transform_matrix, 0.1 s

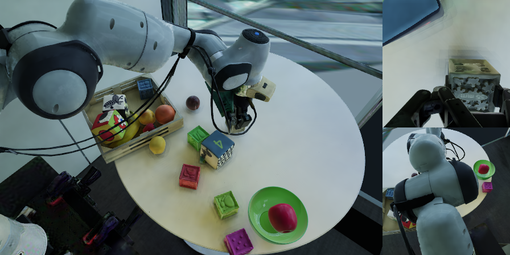R 710 -219 52, 0 0 -100, 56 83 0, 50. Camera 191 -442 758, 46 37 -81, 63 -77 0
matrix: -0.826 0.564 -0.002 0.710 0.564 0.826 0.004 -0.219 0.004 0.002 -1.000 0.052; gripper: 0.050

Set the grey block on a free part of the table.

matrix: -0.827 0.562 0.002 0.711 0.562 0.827 0.004 -0.218 0.000 0.004 -1.000 0.039; gripper: 0.009
